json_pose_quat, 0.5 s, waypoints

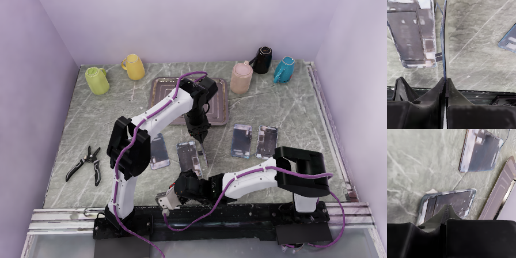R 157 95 52, 50 56 -66, 59 34 74, 0. L 265 17 120, 4 -8 -100, 18 -98 9, 2. Camera -187 61 965, 51 -2 -86, -7 -100 -2
{"right": {"position": [0.157, 0.095, 0.052], "rotation": [0.107, 0.414, 0.811, 0.399], "gripper": 0.000}, "left": {"position": [0.265, 0.017, 0.120], "rotation": [0.043, 0.995, 0.092, 0.018], "gripper": 0.002}}

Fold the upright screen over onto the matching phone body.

{"right": {"position": [0.154, 0.092, 0.039], "rotation": [0.100, 0.412, 0.817, 0.390]}, "left": {"position": [0.267, 0.020, 0.102], "rotation": [0.025, 0.997, 0.071, 0.029], "gripper": 0.000}}
